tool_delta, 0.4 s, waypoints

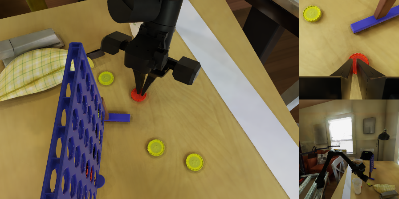R -17 509 284, -24 83 -51, -90 0 43, 5. Camera 532, 0 89 46, 100 0 0

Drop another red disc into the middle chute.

R503503485500501500501
